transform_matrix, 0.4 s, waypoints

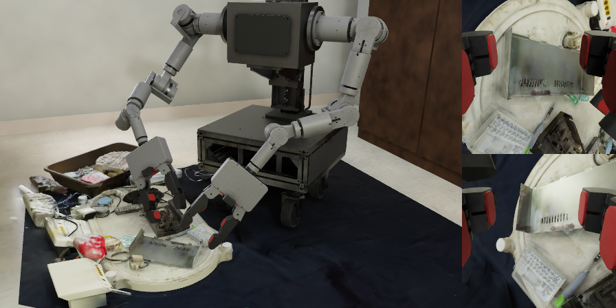R 611 -154 160, 33 61 -72, 23 -79 -57, 106. L 641 5 131, 47 -46 -75, 31 -71 63, 106. Base. Camera 1814 823 953, -81 -47 -34, -50 86 0
right matrix: 0.915 0.227 0.335 0.611 -0.028 -0.790 0.613 -0.154 0.403 -0.570 -0.716 0.160; gripper: 0.106
left matrix: 0.825 0.307 0.474 0.641 0.529 -0.714 -0.459 0.005 0.197 0.630 -0.751 0.131; gripper: 0.106
base: 0.000 0.000 0.000

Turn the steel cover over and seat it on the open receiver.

right matrix: 0.885 0.243 0.398 0.650 -0.048 -0.801 0.597 -0.178 0.464 -0.547 -0.697 0.158
left matrix: 0.807 0.326 0.493 0.650 0.553 -0.708 -0.439 0.005 0.206 0.627 -0.751 0.125
base: 0.000 0.000 -0.001
